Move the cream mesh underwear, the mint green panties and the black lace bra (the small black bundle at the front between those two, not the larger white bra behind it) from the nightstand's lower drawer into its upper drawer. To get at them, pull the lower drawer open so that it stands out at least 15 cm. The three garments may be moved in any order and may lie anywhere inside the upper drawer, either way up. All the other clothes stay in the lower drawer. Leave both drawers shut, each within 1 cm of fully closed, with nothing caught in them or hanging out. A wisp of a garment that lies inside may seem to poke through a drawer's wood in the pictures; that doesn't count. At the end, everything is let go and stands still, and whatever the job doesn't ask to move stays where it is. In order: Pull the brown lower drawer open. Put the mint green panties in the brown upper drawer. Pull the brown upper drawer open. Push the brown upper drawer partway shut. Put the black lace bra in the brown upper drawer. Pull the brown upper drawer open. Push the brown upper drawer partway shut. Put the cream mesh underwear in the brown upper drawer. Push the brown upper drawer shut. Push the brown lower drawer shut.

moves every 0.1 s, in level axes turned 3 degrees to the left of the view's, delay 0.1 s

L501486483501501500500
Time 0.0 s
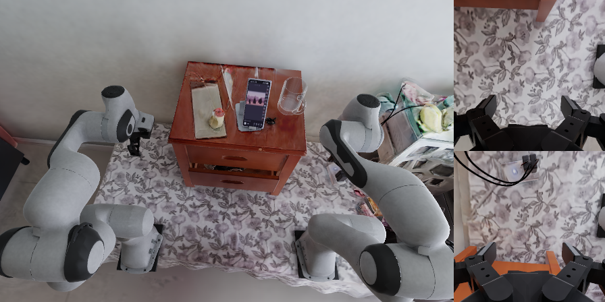C541 R623601428500600501491501400085e611517309 L426604444499600498488498401085e412517327

L502472466502501499500
L504459450504502499500
L507452440506503499500
L515451435508503497500
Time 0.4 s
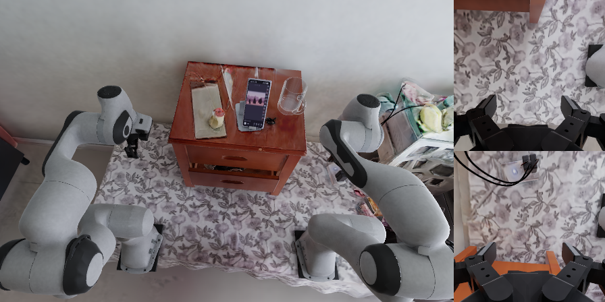C541 R623601428500600501491501400085e611517309 L425597437499600498487498401085e411522320

L522455434509503496500
L526465441509502495500
L528474449508501495500
L528481455507500496500
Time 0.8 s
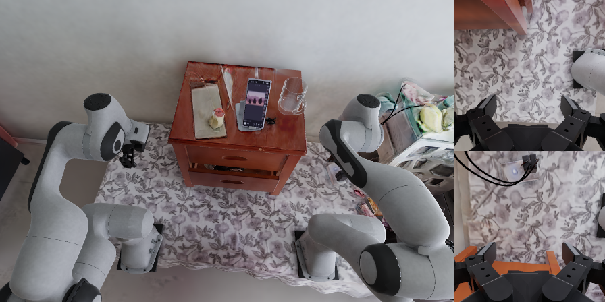C541 R623601428500600501491501400085e611517309 L431582420502600505484506402085e408538302

L531486460506499495500
L534488463506499495500
L535488464507499495500
L537490466508500495500
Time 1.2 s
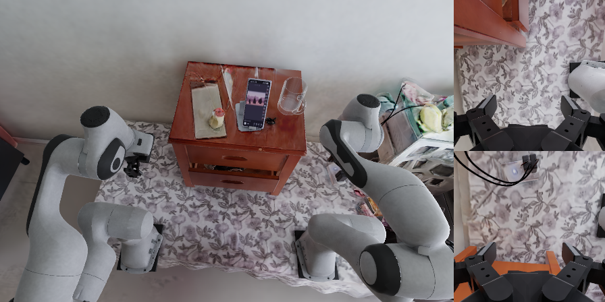C541 R623601428500600501491501400085e611517309 L440575410507599513483514402085e404550293

L540492468509500495500
L541494470509499495500
L543500475510499496500
L545506480512499496500
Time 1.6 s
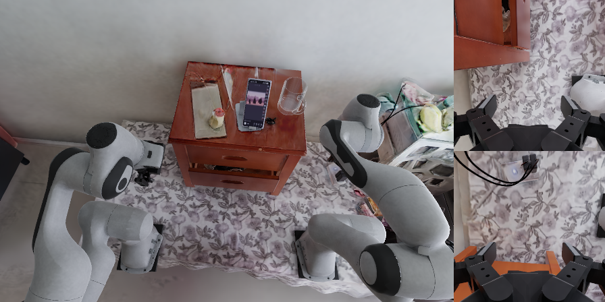C541 R623601428500600501491501400085e611517309 L452572402511597521483523404085e401559289

L546509485513499496500e482531493
L546516492514498496500e480528495
L545521496514498496500
L545524499514499496500
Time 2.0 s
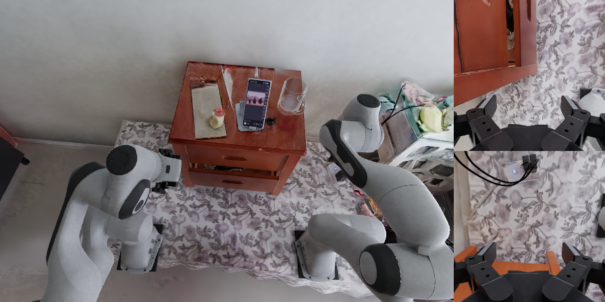C541 R623601428500600501491501400085e611517309 L466572397513594533484535408085e399566287

L544525502514499496500e483514500
L542525504514498497500e484509502
L539524504513498497500
L530520502509499497500
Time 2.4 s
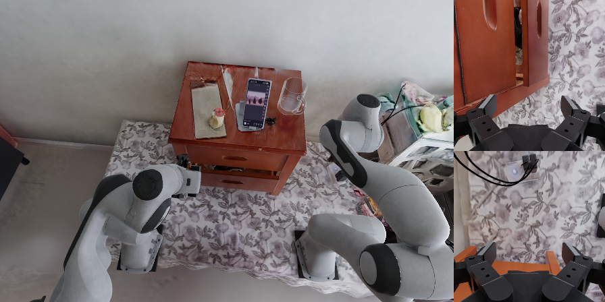C541 R623601428500600501491501400085e611517309 L479578398514588546485548414085e396570286

L526518503507499497500
L523515503506499497500e490489506
L522515503505500497500e489486507
L521515501503500497500
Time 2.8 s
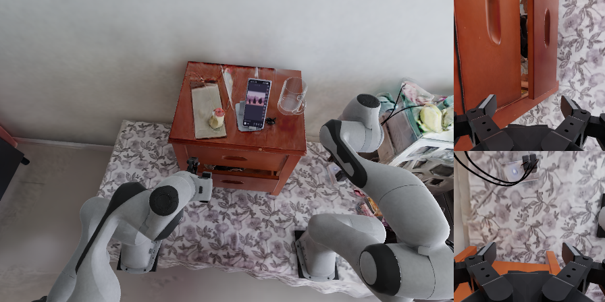C541 R623601428500600501491501400085e611517309 L486582399514583555486556419085e396571286

L518515500502500498500
L516513501502500498500
L514512501e493486507
L512511501501500498500e492486507
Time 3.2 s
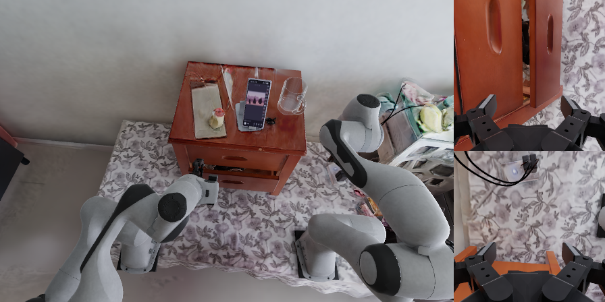C541 R623601428500600501491501400085e611517309 L491584399515580558487560421085e395569287

L512511500501500498500
L511511500
L509510500
L506509500
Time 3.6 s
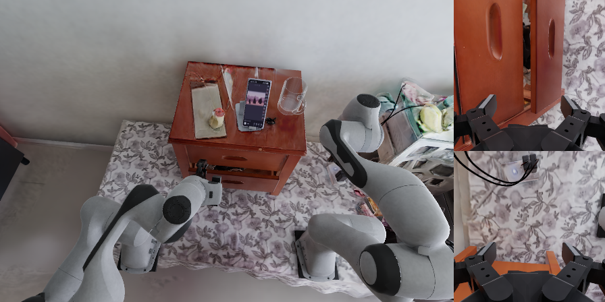C541 R623601428500600501491501400085e611517309 L494585399515579559487561422085e395567288

L505507500
L504506500
L504506499
L504506499
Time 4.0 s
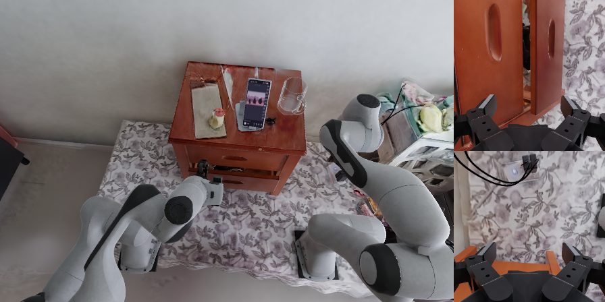C541 R623601428500600501491501400085e611517309 L494586399515579559487561422085e395566288

L503506499
L501505500
L500503500
hold
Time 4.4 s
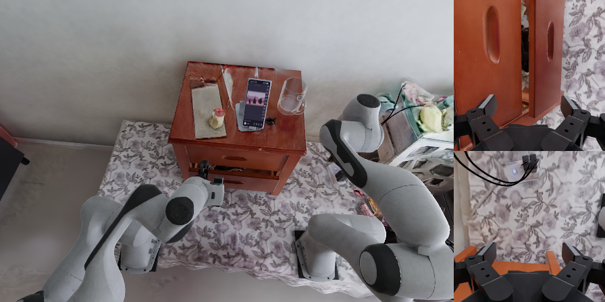C541 R623601428500600501491501400085e611517309 L495587399516579559488561422085e394565289

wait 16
L495511508499499501500
L491524514497499502500
L489529517496499503500
L489538520495499504500
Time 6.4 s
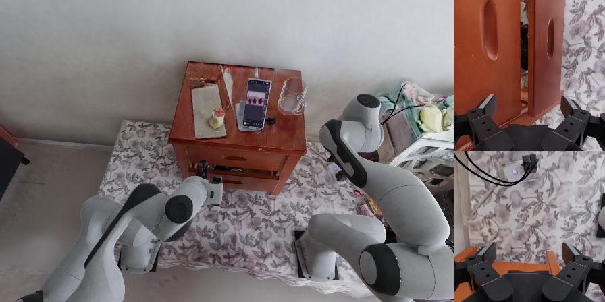C541 R623601428500600501491501400085e611517309 L493590401515580559488560421085e394564289

L490542521493499504500
L493539519493500504500
L493541520492500505500
L493543521492500505500
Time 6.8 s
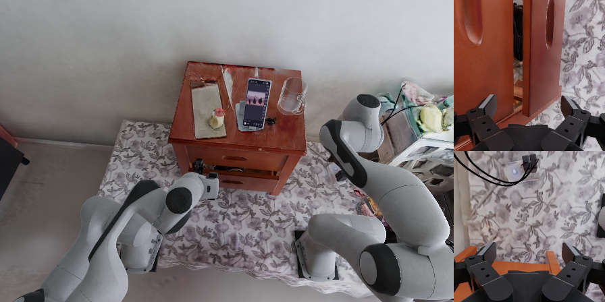C541 R623601428500600501491501400085e611517309 L489599406511582556489557418085e396561290

L495539518493500504500
L498534512494501503500
L502529506495501502500e518483505
L504525502497502501500e515488503
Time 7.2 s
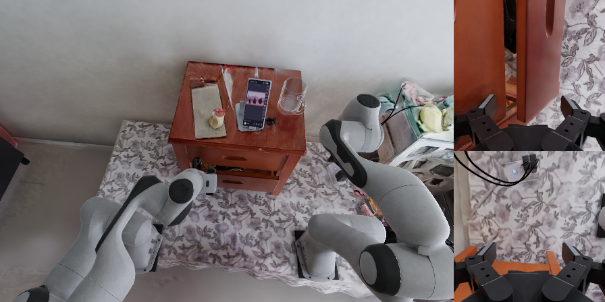C541 R623601428500600501491501400085e611517309 L486609411508585552489552415085e401555291

L504523501498502501500
L503523502
L503523501
L503524501
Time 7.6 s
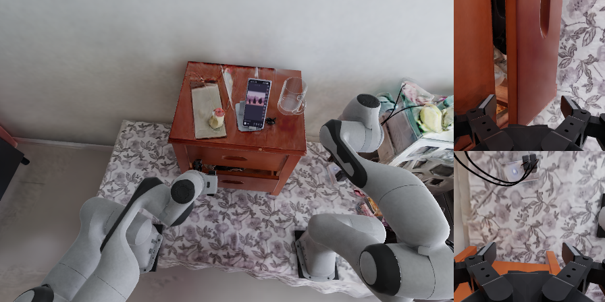C541 R623601428500600501491501400085e611517309 L487614412508586551489552415085e403553292

L503524501
L503519500e512491503
L503515500e511493502
L501509492
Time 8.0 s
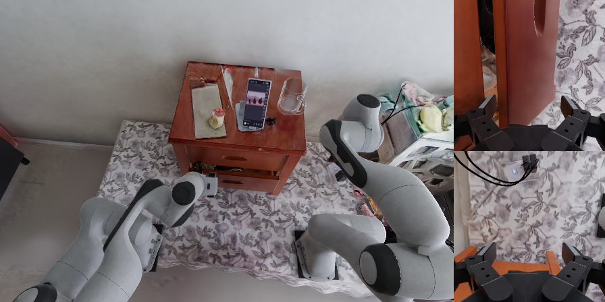C541 R623601428500600501491501400085e611517309 L487619412508586551489551415085e404552292

L500505484
R499492488 L497504469
R499485476500502500500 L494504455
R498477464 L493504444
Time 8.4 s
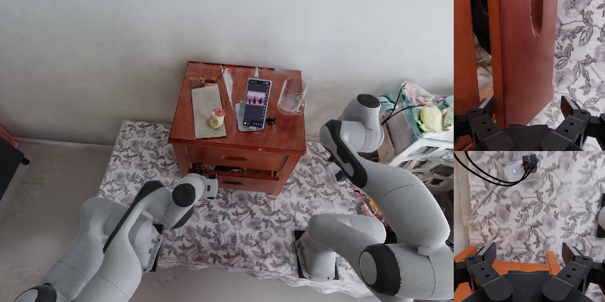C541 R623601427500600501491501400085e611518308 L487619410508586551488551415085e401554292

R499479467 L494504451e446545498
R499478463501503500500 L492504450e445544503
R498479459500504500500 L491504451
R498480454500504500500 L490504448
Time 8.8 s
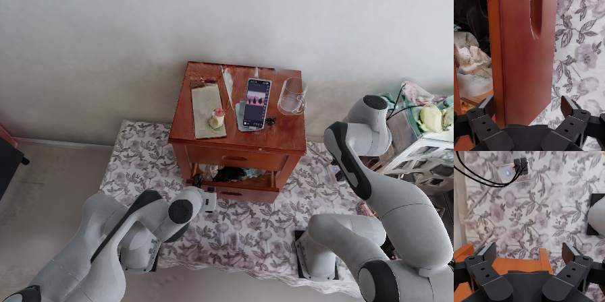C541 R623594419500600501491501400085e610523300 L485619397509586550488551415085e386565292

R498486463500504500500 L492504457
R496485462502504499500 L491504455
R494485460503504499500 L490504453e457513525
R492483456503504499500 L489504448e456508529
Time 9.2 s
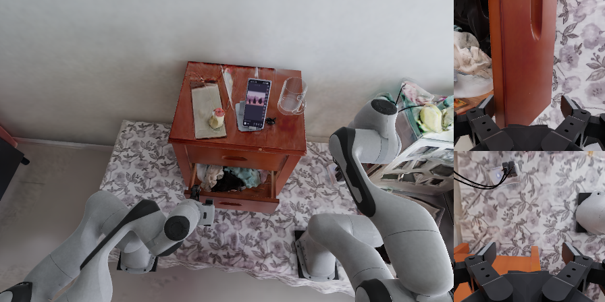C541 R622587410500600501489501401085e608530290 L484619386510586550488551415085e374573295

R492487464503503499500 L490504456499500503500
R488487464505503499500 L490504453499500503500
R485487463506503499500 L489503450498499503500
R481486459507503499500 L489503445498499503500e473495527
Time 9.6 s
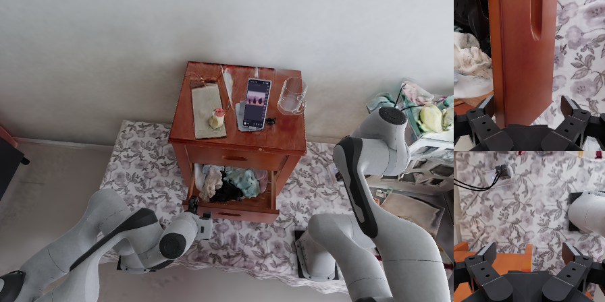C541 R620581401501600504487504401085e607540281 L482619375510586551488552415085e363576302

R483490467506502499500 L490504454499499503500e479489524
R480490466509502499500 L491504460499500503500
R476489465510502499500 L491505465499499504500
R473488461512501499500 L491505467499499505500
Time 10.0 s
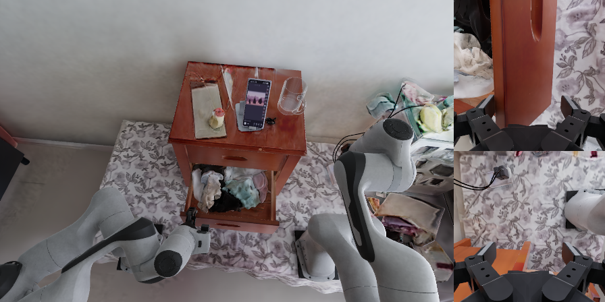C541 R616575392503599511486511402085e606552273 L481618364511586550488551415085e357577308

R471487461517501499489 L492505474499499505500e495478512
R471487461522501498489 L493505480499499505500e497476511
R476492469523501498481 L496491486498495502500
R481499476522501498489e606574492 L499477490497491500500
